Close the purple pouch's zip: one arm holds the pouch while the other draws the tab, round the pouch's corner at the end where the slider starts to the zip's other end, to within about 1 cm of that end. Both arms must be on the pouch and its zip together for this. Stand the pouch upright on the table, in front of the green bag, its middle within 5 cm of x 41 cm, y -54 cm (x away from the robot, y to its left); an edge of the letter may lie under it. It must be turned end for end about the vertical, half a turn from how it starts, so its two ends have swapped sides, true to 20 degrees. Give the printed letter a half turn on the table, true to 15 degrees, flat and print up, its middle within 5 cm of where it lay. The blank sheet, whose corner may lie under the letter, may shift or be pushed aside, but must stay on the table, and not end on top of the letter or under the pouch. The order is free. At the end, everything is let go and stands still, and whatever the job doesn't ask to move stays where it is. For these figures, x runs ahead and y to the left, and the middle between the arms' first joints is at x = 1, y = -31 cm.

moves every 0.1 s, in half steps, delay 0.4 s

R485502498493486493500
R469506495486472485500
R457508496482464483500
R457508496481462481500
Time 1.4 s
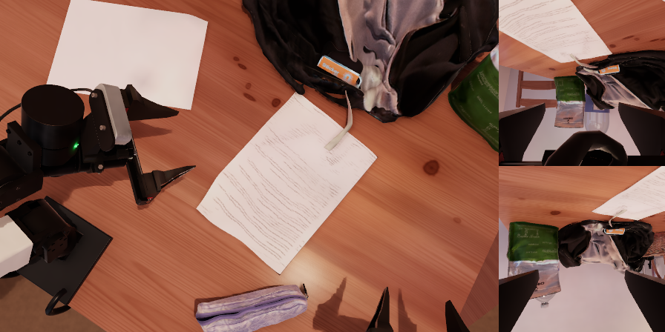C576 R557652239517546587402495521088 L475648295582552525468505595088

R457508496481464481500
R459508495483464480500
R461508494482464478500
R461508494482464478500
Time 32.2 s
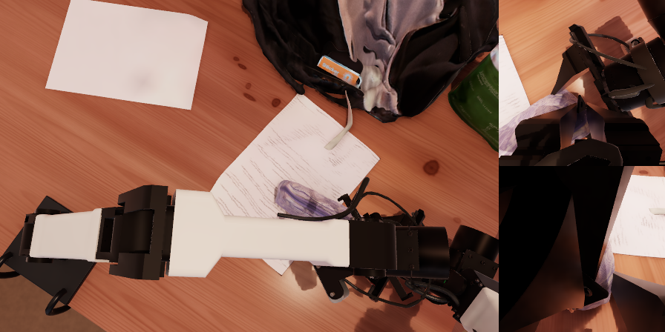C576 R546686264432556547557500582056 L552676260533594509544494411011

R497498502 L479432496490504487505
R494496506494500490500 L477452505488500491509
R488492507487498480500 L471468513485496495508
R488492507484498477500 L472476515483494496500
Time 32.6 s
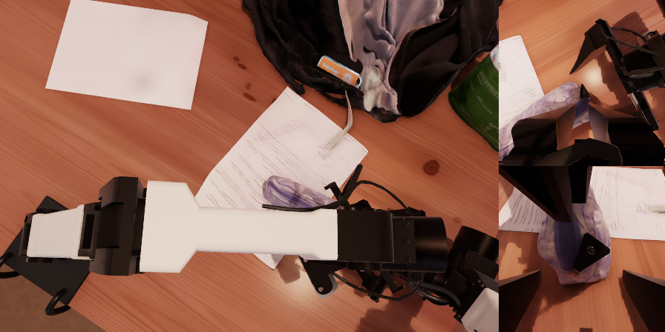C576 R546686264432557547557501582083 L544667264527595514547499412018

R490496506481500477500 L473478517483492496509
R489498505480500475500 L473482517483490499509
R489496505483500475500 L472484519483488499505
R490496504480500475500 L473486521485488498508
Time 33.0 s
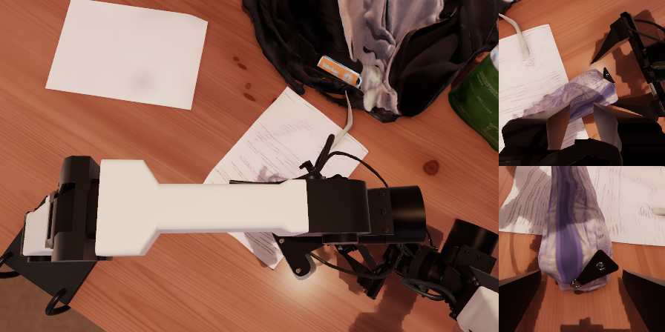C576 R544685265436564544556499583083 L534661272523596514552500414028

R490496504480502475500 L471486522485488498508
R490496504482502474500 L474486523485488498505
R492498502482500474500 L474486523485488498509
R493498504482500474500 L474486523486488497508
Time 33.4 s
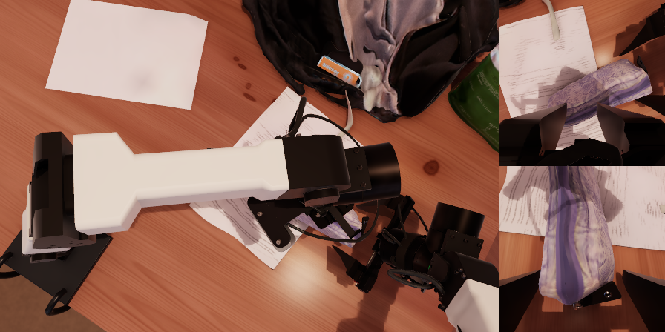C576 R542684267447577535555499584083 L523661281513598512559501419038

R492502502480502475500 L475488525486488497500
R491502501482502474494 L476488526486488497509
R494502501482502474494 L478490525486488497508
R496502500484502477500 L484488519487490494500
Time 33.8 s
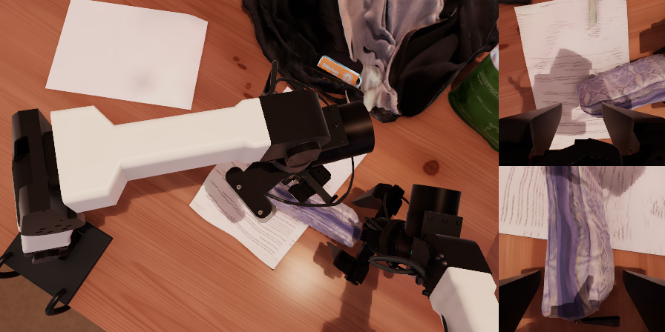C576 R539682268460588526554499584083 L512662290504600508568504427049

R497502499487502482500 L496488509489494490500
R494502501483500475500 L516488495492500486500
R489500505477500467500 L527488486495502484500
R494502499483500475460 L532488483495504484500
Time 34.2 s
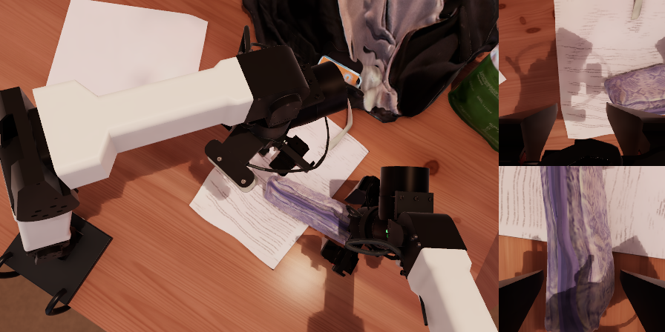C576 R537682269474595517553500585078 L502662299495600504575507435059

R505502492490502487460 L533488482495504484500
R509502495495502496460 L533488482495504484500
R505502497498500497460 L534488484496502482500
R505502497498500497460 L526490489496502486500
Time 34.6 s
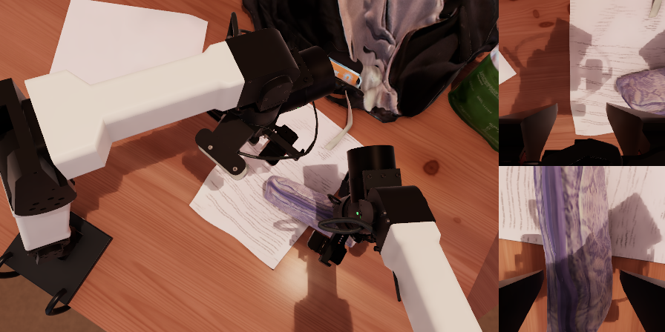C576 R534682271489599507553500585071 L498662302492600502577507436059

R505502497498500497460 L516492495499500491500
R506492499 L508498498
R508484498 L505498497
R506480499
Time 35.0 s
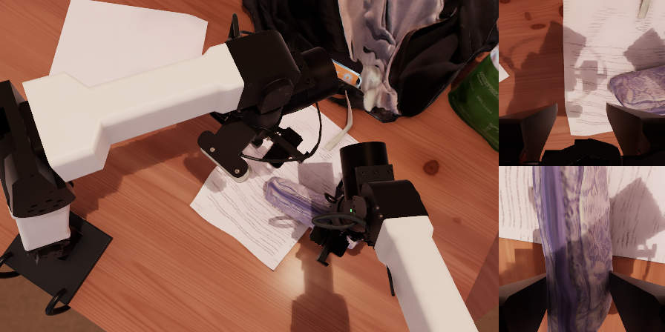C576 R535682270491600505553501585051 L501661300497600500576503436059

R503480501
R503480501
R503482501
R503482501
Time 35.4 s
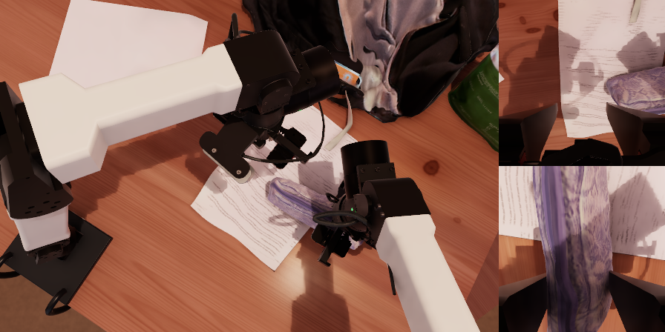C576 R536680270493600503553501585051 L503660300500600500576501435059

R501484502
R501490502
R499494503
R499496503
